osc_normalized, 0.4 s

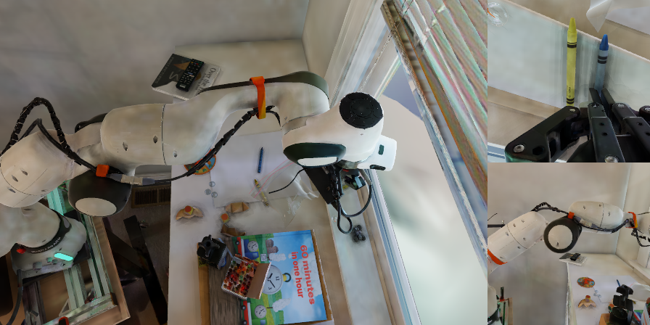R 791 -258 89, 22 1 -98, -4 100 0, 7. Camera 405 -465 850, 20 41 -89, 90 -43 1

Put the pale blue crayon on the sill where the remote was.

[0.002, 0.002, 0.000, 0.000, 0.000, 0.000, 1.00]
